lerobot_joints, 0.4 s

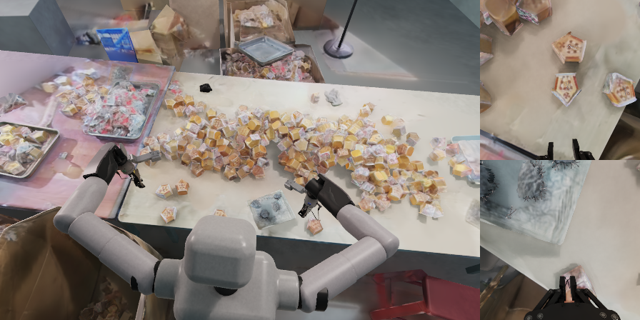R joints 83 57 -107 -88 57 68 28, 402 -322 74, -6 -5 -100, 68 -73 0, 6. L joints -102 63 127 -64 -33 20 -66, 456 482 146, 5 -10 -99, -88 -48 1, 29. Camera -116 -28 1276, 56 3 -83, 9 -100 2
{"right_j1.pos": 83.1, "right_j2.pos": 57.4, "right_j3.pos": -107.2, "right_j4.pos": -88.4, "right_j5.pos": 56.6, "right_j6.pos": 68.1, "right_j7.pos": 27.6, "right_grip.pos": 9, "left_j1.pos": -102.3, "left_j2.pos": 62.8, "left_j3.pos": 126.7, "left_j4.pos": -63.6, "left_j5.pos": -33.4, "left_j6.pos": 19.5, "left_j7.pos": -66.4, "left_grip.pos": 42}

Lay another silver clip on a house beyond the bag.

{"right_j1.pos": 85.3, "right_j2.pos": 62.7, "right_j3.pos": -109.3, "right_j4.pos": -91.1, "right_j5.pos": 61.8, "right_j6.pos": 66.6, "right_j7.pos": 23.1, "right_grip.pos": 0, "left_j1.pos": -102.3, "left_j2.pos": 62.8, "left_j3.pos": 126.7, "left_j4.pos": -63.6, "left_j5.pos": -33.4, "left_j6.pos": 19.5, "left_j7.pos": -66.4, "left_grip.pos": 43}
